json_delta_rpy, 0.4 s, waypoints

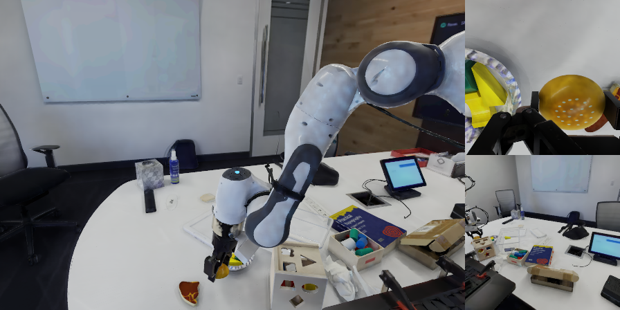R 442 461 76, 11 10 -99, -65 76 0, 68. Camera -157 618 681, 89 -28 -35, -29 -96 3

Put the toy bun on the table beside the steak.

{"arm": {"position": {"x": -44.8, "y": 14.3, "z": -18.9}, "rotation": {"roll": 0.6, "pitch": -1.0, "yaw": 0.2}, "grip": 0.32}}
